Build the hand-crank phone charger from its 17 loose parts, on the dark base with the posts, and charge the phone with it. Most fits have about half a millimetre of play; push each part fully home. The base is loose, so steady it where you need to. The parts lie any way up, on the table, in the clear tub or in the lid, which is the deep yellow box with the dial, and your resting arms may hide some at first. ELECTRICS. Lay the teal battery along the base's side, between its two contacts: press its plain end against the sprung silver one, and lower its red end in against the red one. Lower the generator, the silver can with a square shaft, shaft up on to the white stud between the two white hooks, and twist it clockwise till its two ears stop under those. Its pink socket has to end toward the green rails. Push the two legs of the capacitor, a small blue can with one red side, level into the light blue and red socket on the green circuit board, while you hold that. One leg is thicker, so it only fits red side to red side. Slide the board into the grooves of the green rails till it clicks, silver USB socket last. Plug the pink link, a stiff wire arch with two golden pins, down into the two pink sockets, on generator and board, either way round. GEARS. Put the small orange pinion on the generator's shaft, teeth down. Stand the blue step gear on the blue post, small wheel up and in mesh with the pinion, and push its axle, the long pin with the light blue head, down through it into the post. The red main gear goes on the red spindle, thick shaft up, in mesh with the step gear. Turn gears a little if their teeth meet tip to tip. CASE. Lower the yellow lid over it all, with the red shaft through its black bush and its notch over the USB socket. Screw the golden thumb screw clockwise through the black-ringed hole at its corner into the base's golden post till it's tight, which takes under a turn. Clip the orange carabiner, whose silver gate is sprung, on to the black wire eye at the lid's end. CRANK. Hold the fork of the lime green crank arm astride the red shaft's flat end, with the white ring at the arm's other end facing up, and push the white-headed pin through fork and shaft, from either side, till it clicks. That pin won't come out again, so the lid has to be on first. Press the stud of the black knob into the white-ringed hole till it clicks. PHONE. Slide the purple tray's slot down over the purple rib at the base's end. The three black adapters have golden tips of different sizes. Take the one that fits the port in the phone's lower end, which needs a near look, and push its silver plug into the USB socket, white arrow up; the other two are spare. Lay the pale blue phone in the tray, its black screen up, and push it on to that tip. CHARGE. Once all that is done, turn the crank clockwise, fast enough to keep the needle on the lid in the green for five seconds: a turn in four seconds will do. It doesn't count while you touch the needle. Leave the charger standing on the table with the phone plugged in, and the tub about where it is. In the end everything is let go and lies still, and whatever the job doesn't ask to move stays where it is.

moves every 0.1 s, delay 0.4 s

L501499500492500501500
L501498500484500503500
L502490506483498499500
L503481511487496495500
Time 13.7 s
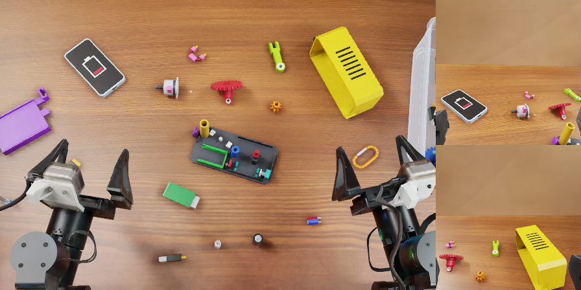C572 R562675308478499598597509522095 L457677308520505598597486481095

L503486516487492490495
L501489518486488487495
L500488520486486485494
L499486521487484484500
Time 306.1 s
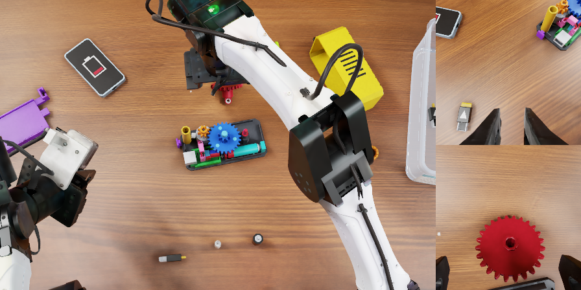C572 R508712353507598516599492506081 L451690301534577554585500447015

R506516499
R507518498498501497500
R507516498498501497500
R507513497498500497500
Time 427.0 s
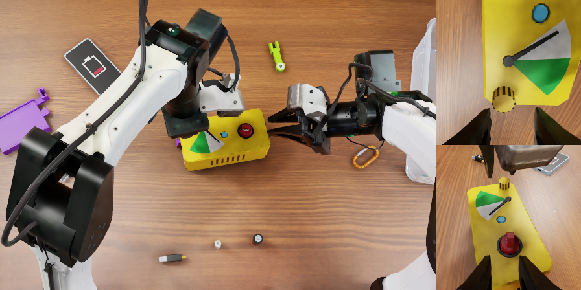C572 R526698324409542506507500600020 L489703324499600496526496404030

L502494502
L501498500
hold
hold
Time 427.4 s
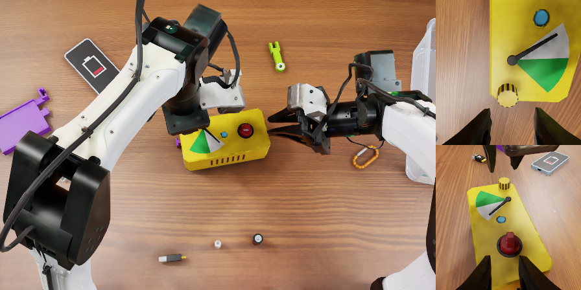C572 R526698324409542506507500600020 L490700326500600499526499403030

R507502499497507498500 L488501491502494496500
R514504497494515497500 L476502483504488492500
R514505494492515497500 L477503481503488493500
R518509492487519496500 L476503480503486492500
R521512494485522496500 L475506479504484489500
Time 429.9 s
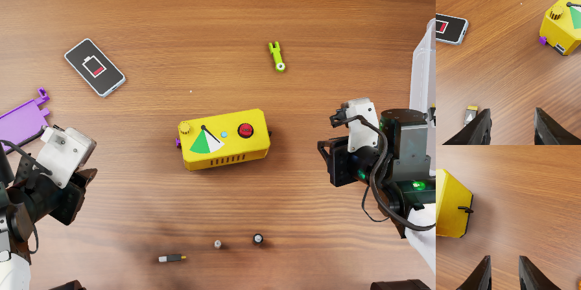C572 R552704316463575555593525527020 L451688302533576557585503447030

R529504502491529493500
R528505501491529493500
R528504500492529492500
R528504500492529492500
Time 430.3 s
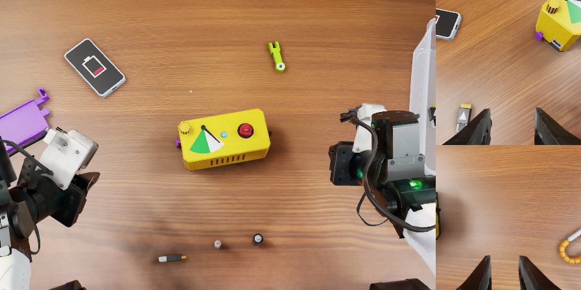C572 R558706314481583552597522500020 L452690301535576554584500446030

R530503500492530492500
R531503500492530492500
R530504500493529492500
R528505500493529492500
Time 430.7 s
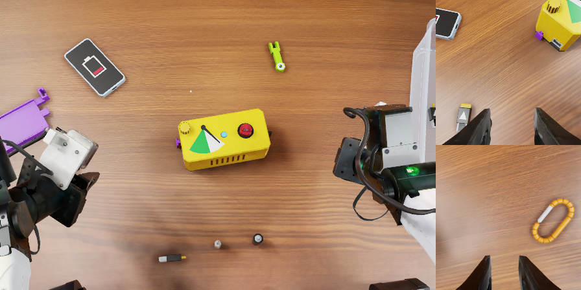C572 R564708313498590544595516473020 L452690301535577554584500446030

R522504501496522493500
R518506503499514494500
R516507503500508495500
R515509503500505495500
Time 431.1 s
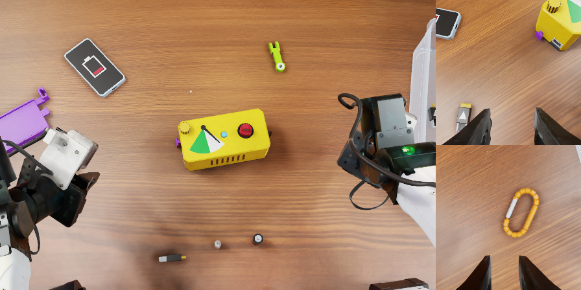C572 R570710311512594532586507449020 L451690301535577554584500446030

R514511501499504495500
R513513498498503495500
R513515496497503495500
R513517494496502495500
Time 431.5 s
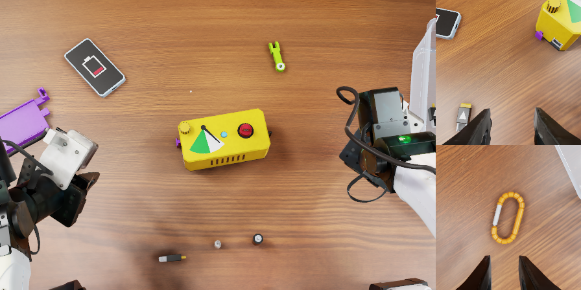C572 R572711312517594529579505439020 L451690301535577554584500446030

R513516491496502495500
R512513490496502495500
R511510491496502495500
R511509492496502495500
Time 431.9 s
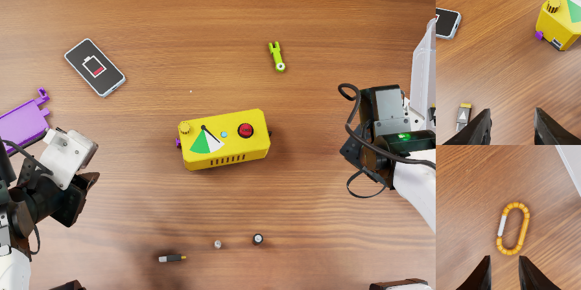C572 R573713315517594531578506438020 L451690301535577554584500446030

R511509492496502495500
R511509492496502495500
R510507492497501495500
R507504495498501497500
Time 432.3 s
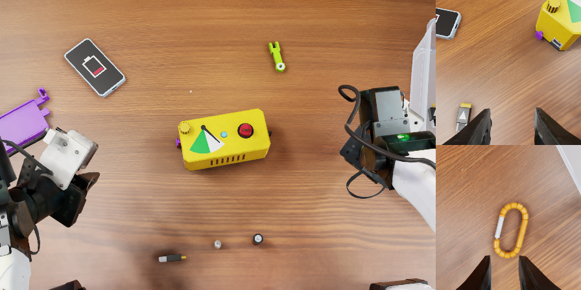C572 R573714314517594530578506437020 L451690301535577554584500446030

R504502498
hold
hold
hold
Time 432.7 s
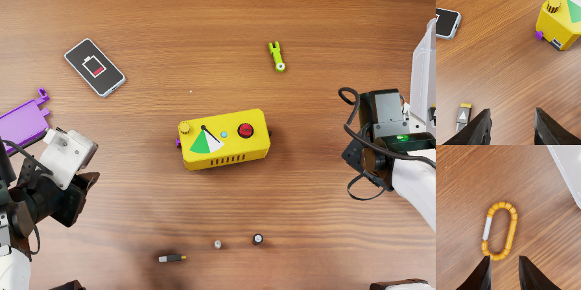C572 R575716313520594527577502436020 L451690301535577554584500446030

hold
R501507501
R503512503
R503513501
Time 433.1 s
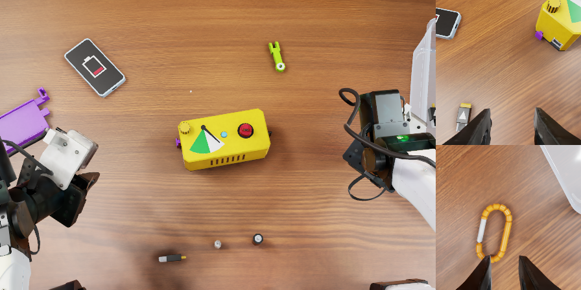C572 R576716312522594527577500436020 L451690301535577554584500446030

R502510500
R501507501
R500507502
R500508502
R500508502
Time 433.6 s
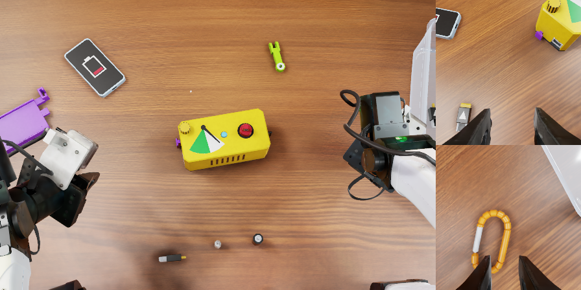C572 R577719313522594527576500436020 L451690301535577554584500446030

R500508501
R499508501
R499505501
R498503500
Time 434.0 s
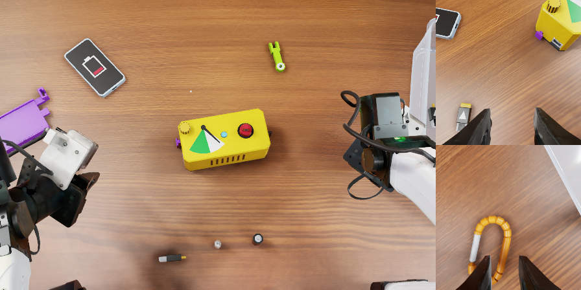C572 R578722314522594527577500436020 L451690301535577554584500446030

R498501500
R497500500
R497500500
R497500501
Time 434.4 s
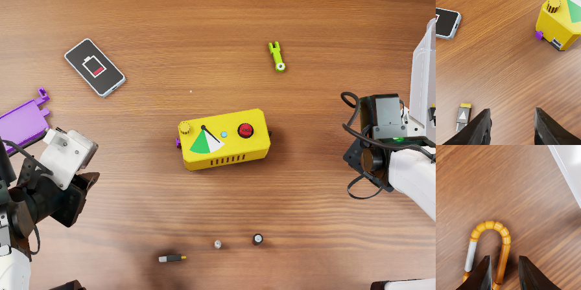C572 R578724314523594527577500436020 L451690301535577554584500446030

R497500501
R497500501
R498500501
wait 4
R500500501500501500480
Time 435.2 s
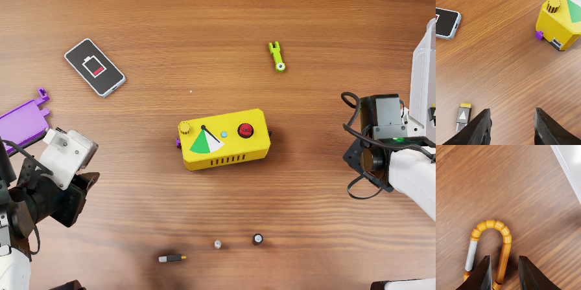C572 R578724314522594526577500436020 L452690301535577554584500446030

R500500501500501500480
hold
hold
hold
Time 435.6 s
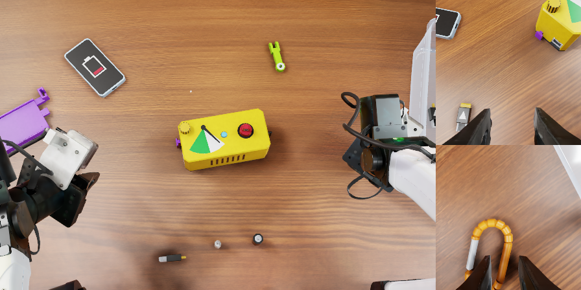C572 R578724314521594526577501436013 L452690301535577554584500446030

hold
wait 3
R494484506502497499497
R487468511503493499497
R477469518504486499497
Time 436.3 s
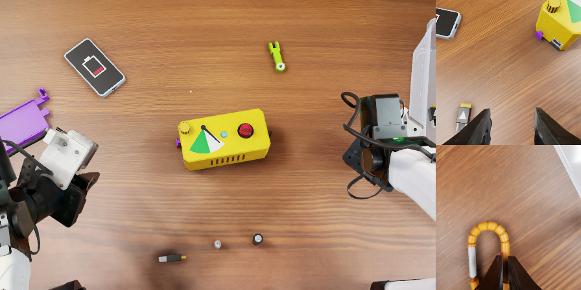C572 R578724314521594527577501436005 L452690301535577554584500446030

R467473525506480500497
R463482521504476499497
R461487518502475499497
R460490517500474499497
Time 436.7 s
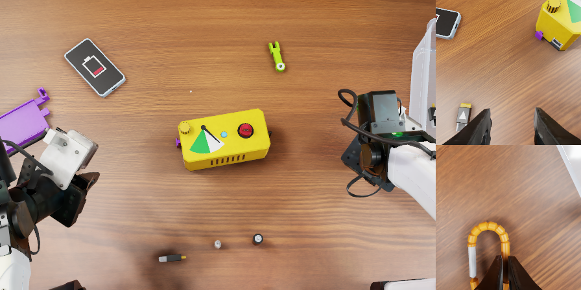C572 R576722314521595524578498438005 L452690301535577554584500446030

R460491516500473499497
R459490516500473500497
R459490516501473500497
R459490517501473500497
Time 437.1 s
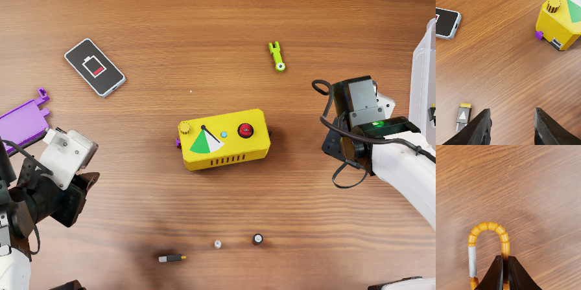C572 R565717321515594531590500457005 L452690301535577554584500446030

R461490515500474500497
R470491511500479500497
R475496508501483500497
R478500507501486500497
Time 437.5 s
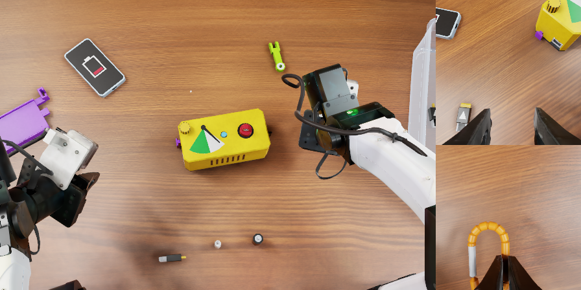C572 R553715326508594533598499481005 L452690301535577554584500446030

R478502507501488501497
R482499508502491502497
R486498505503494502497
R489499503502495501497
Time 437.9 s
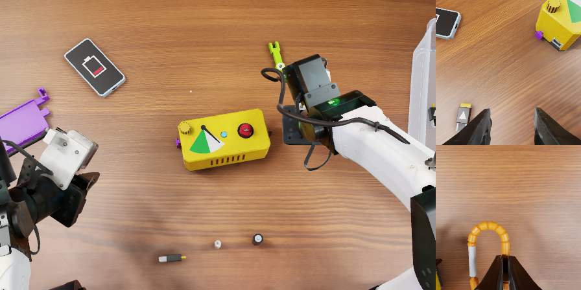C572 R545715329502594533600498500005 L452690301535577554584500446030

R490502500501496501497
R492504498501497501497
R492504498
R494507495500498500497
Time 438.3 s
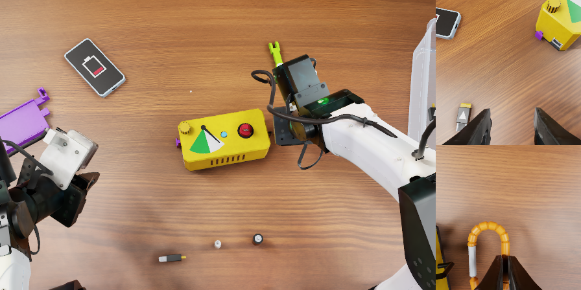C572 R541717330500595533600498506005 L452690301535577554584500446030

R496508493
R498507493
R499504494
R500503495
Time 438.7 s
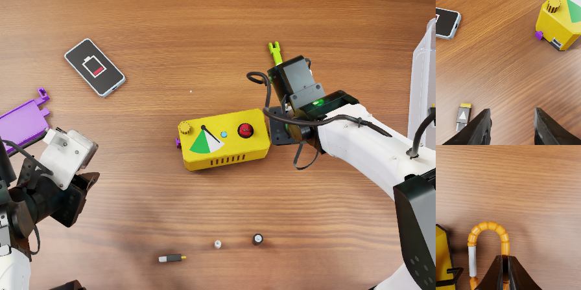C572 R539718331499594534600498508005 L452690301535577554584500446030

R500503495
R500502496
R500500498
hold
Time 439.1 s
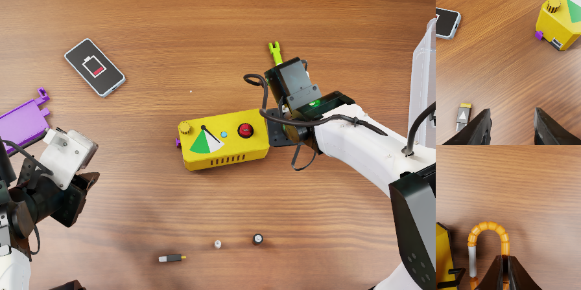C572 R538719330499594533600498508005 L452690301535577554584500446030

hold
hold
R500498500
R499498500
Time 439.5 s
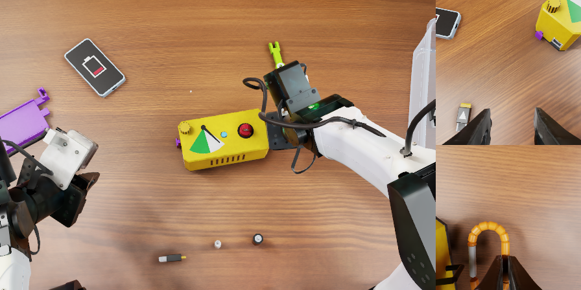C572 R538720329499595532600498509005 L452690301535577554584500446030

R499498500
R500497501
R500497501
R500498501
R500498501
R500498501
R500498501
R500498501
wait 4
R497499500
R495499499500500499497
R493499499500500498497
R492499500
R492499501
R490499502
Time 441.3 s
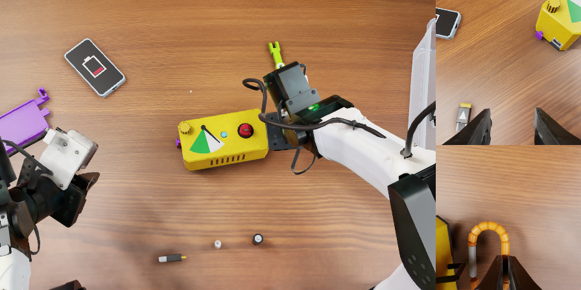C572 R538720329499595533600498509005 L452690301535577554584500446030

R491499503
R492499503
R492499504
R492499504
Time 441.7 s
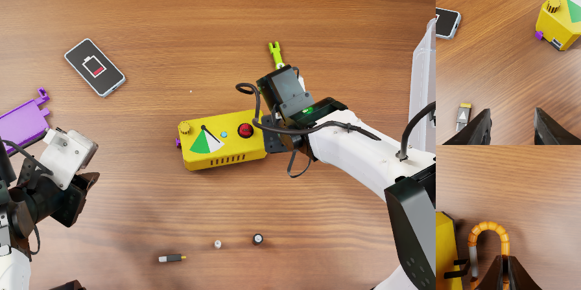C572 R537720328501594533599495509005 L452690301535577554584500446030

R492499504
R492499504
R493501503
R496504500
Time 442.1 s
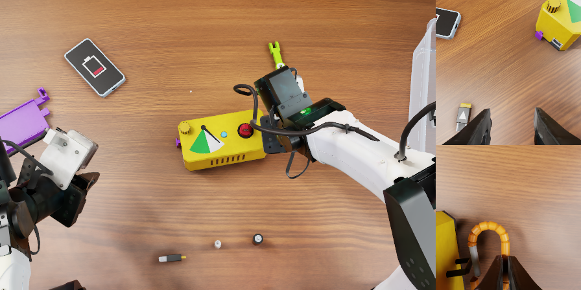C572 R537719328502594533600495509005 L452690301535577554584500446030

R498504498
R500503498
R500502499
R500502499
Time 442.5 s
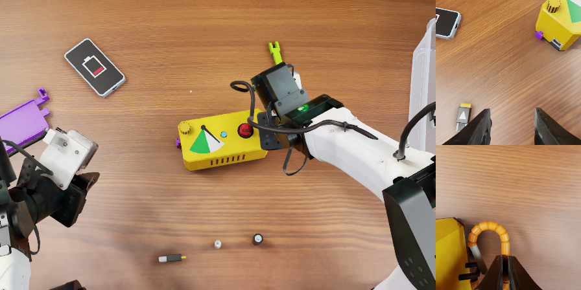C572 R535718329501594534600496509005 L452690301535577554584500446030

hold
hold
hold
R498500502501500499497
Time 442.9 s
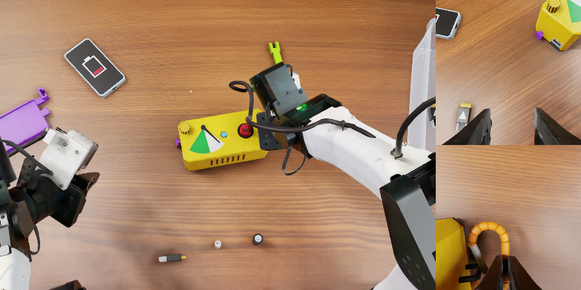C572 R535719329501594534600495509005 L452690301535577554584500446030

R497500505
R497499505
R499498507
R501498508
R502499507501501498497
R502499507
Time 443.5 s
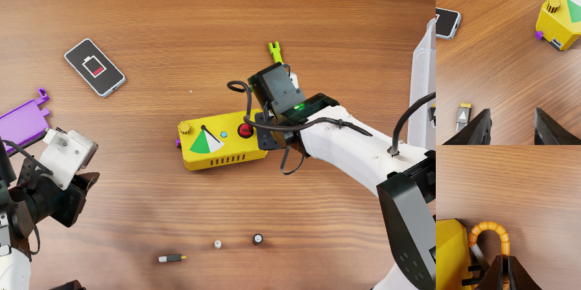C572 R534719330501594533599495509005 L452690301535577554584500446030

R502498507
R502498506
R502499505
R502499505
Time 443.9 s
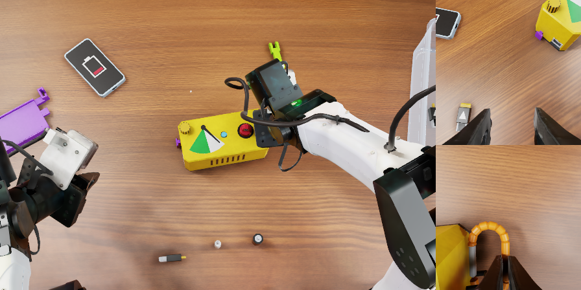C572 R533719331502594533599495509005 L452690301535577554584500446030

R502499505
R502499505
R502499504
R502499503
R502499502
hold
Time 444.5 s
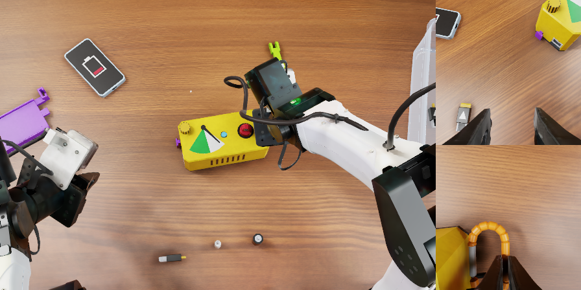C572 R533719331502594533599494509005 L452690301535577554584500446030

hold
hold
R501500500500500500514
R501500500500500500507
